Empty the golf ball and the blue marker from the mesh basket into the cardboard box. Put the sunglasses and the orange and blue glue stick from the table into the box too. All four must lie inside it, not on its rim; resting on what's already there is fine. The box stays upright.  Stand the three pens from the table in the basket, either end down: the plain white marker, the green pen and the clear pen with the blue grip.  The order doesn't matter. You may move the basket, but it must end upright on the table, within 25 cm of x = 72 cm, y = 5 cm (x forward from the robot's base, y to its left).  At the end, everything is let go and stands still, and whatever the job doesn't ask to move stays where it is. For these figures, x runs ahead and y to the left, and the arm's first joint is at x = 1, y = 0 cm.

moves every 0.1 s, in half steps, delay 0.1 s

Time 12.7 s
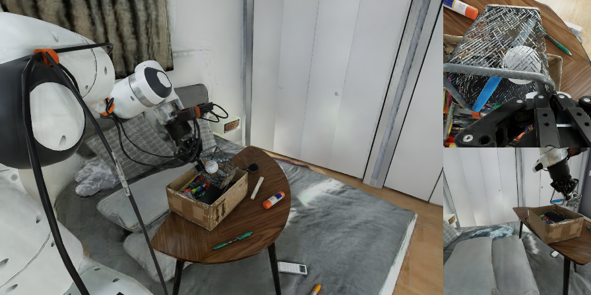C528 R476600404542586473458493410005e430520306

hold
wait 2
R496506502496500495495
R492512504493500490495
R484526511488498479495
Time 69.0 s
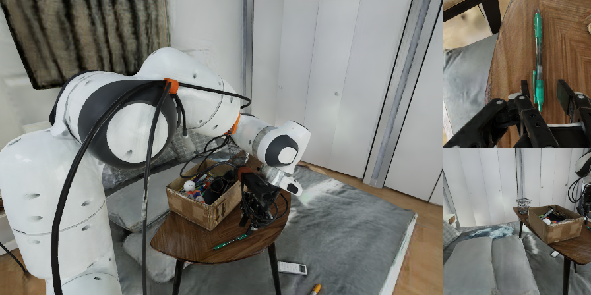C528 R508641379454586479456499590037e457525325

R496504502
R496500502
hold
hold
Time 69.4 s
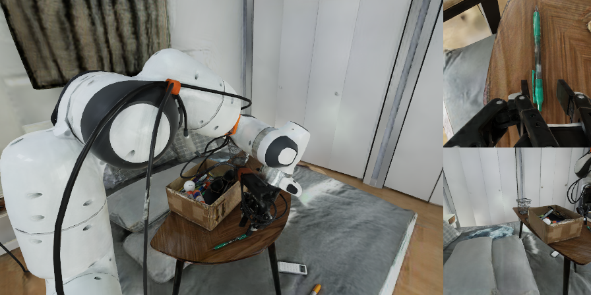C528 R508641379454586478457500590037e457525325

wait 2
R501498496
R501498496
R501498496
R501498496
R501504496
R500510497
R498520499
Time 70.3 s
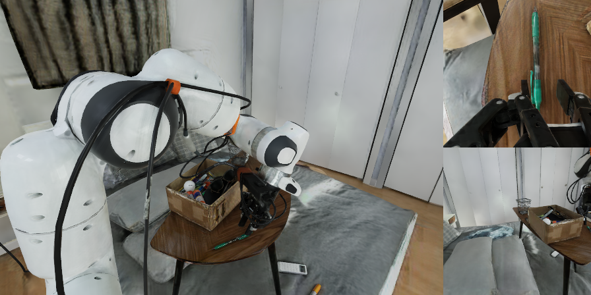C528 R507641379454586478456500590037e457525325

R498530499
R497532500
R497532500
R499524502500498500463
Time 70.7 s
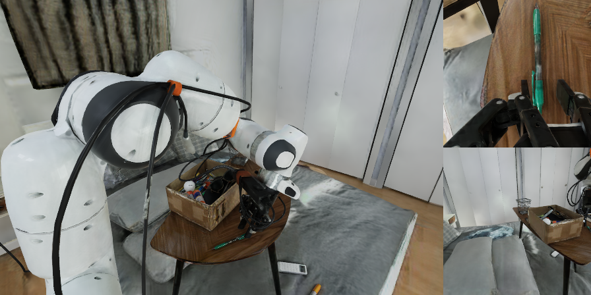C528 R507644379455587479457500590037e457526325

R500516503500498500463
R502508504500498500465
R502506504500498500475
R503506502500498500485
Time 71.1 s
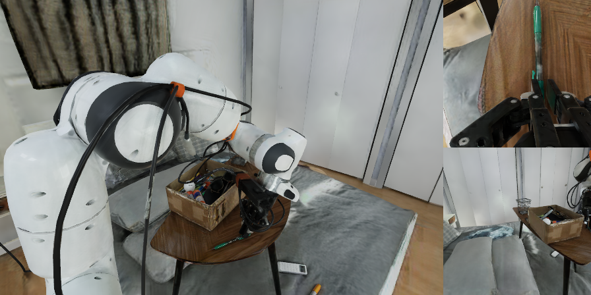C528 R507646379455587479457500590014e458526326

R502506501500498500492
R502506501500498500492
R502506501500498500492
R502506501
R502506501
R502504501
R502504501
R504490501
R506474502
R511436518501498498492
R515400534502498497492
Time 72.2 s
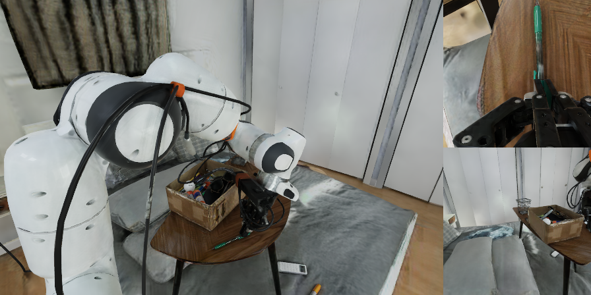C528 R507646380456587478456500590008e458526326

R516364549504498495492
R514340558504498495492
R512330564505500494492
R509328564505502494492
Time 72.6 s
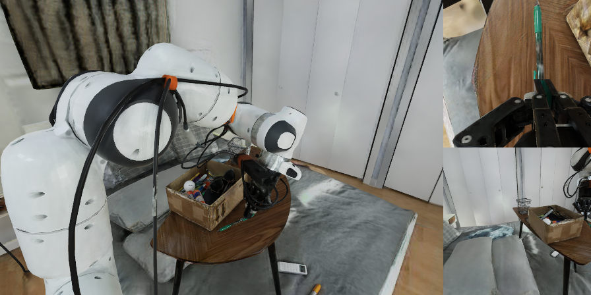C528 R511632388459589480453498588008e456525326

R508334566505502494492
R505342566505502494492
R506358569506500492492
R505372574507498490492
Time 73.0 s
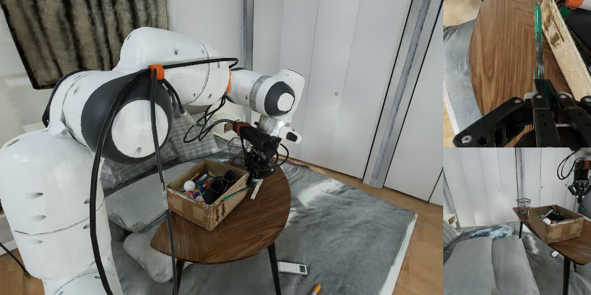C528 R514610399465592483451497587008e455525326

R504394575508498489492
R505412576511496486492
R504432578513496482492
R506446582516494479492
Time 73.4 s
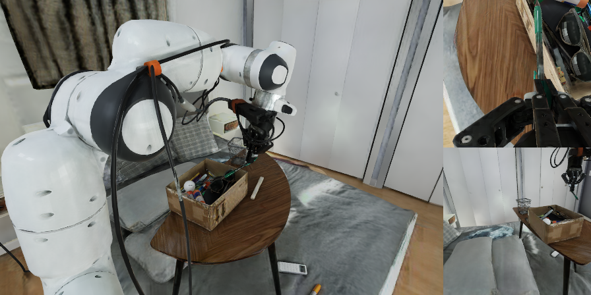C528 R515597412473596489448495585008e455526328

R506456585519494474492
R505462586520494473492
R504462585522494471492
R502462584522494471492
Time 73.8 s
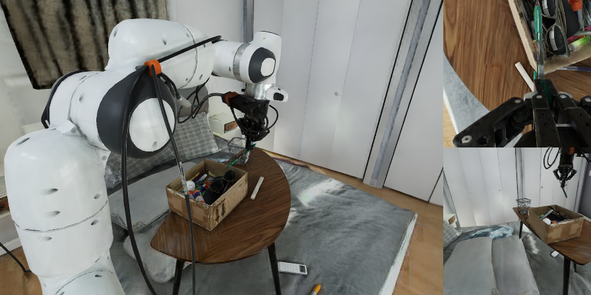C528 R516593426486599499443493582008e454526330

R502464581522494471492
R502466581522494471492
R501468578520494470492
R501470578520494470492
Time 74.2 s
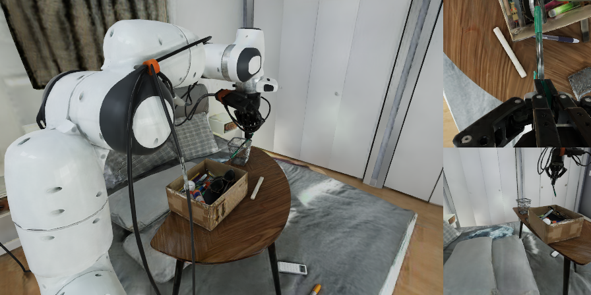C528 R517590442501599511437492578008e452526331

R501472578522494471492
R501476578520494473492
R502480577519494474492
R502484577518496476492
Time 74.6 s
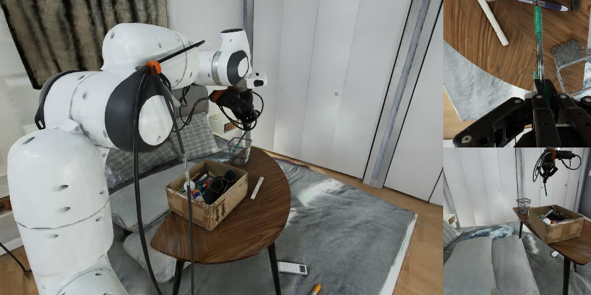C528 R517587456515596523432493573008e452526333

R501488578518496479492
R502490581518496479492
R502494581517498480492
R503494582514498481492
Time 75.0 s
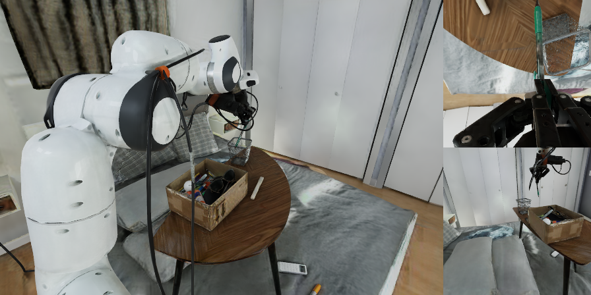C528 R517588470526591533428495569008e453528337

R504494585515498484492
R506492589515498484492
R509490592516498482492
R512488587515500484492
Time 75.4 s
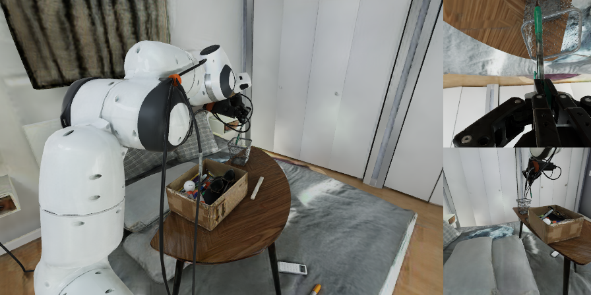C528 R515590483533585541425497566008e455532343

R514486565511502488492
R518482556510502490492
R521478546510502490492
R522476541510504490492
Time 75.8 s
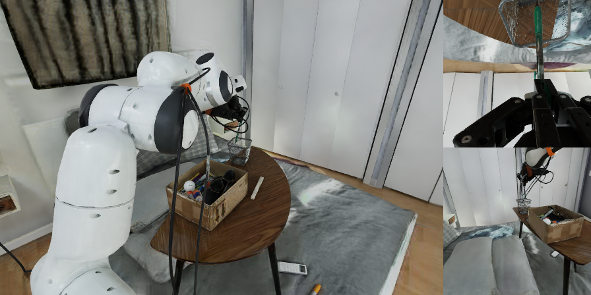C528 R514593493536581546423498563008e458536348

R519478534509504492492
R517478530508504493492
R518474519505504494492
R519474514505506494492
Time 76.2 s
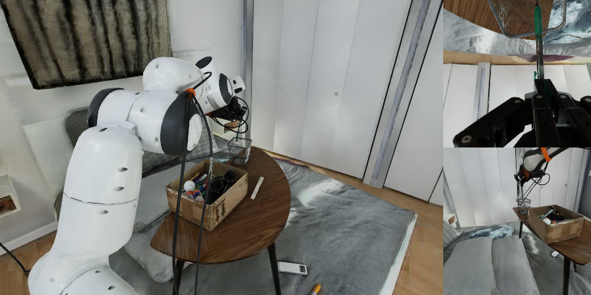C528 R514593499538578550422499562008e459538352

R520472513505506494492
R519474514506506495492
R518474516506506495492
R518476516505506496492
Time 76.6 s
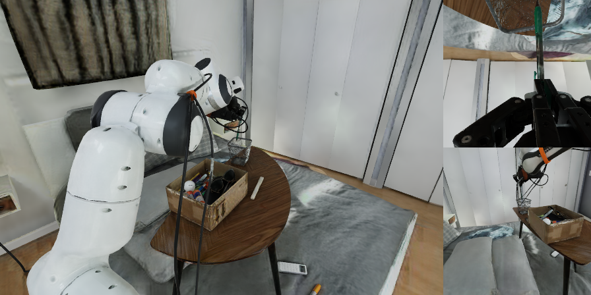C528 R514593502540576551421500562008e459540354

R518474509504506495492
R519472504502506497492
R520472500502506497492
R520472497502506497492
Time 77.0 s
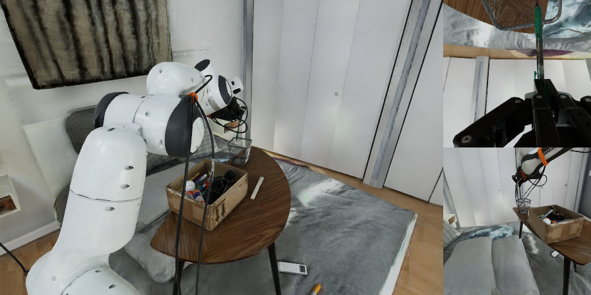C528 R514594504540575552421500561008e459541355

R521472496502506497492
R519472494502506497492
R516476495
R509484494
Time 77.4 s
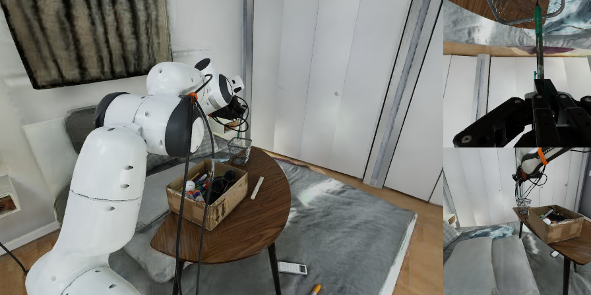C528 R516592504542574552422500562008e459541356

R502492494
R500498493
R499500492
R499500492
